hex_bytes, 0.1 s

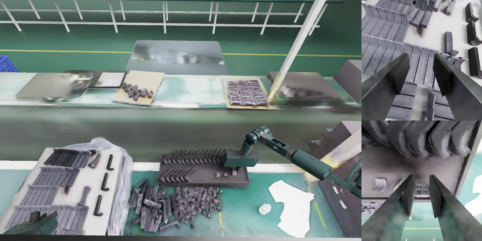R 294 857 411, 0 100 1, 100 0 -1, 20. L -551 824 179, -8 76 64, 98 -7 21, 34. Base. Camera 1003, 1 75 66, 100 -1 0

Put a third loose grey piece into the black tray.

7FE7FD84A800800800D02800800800800800800933800800800
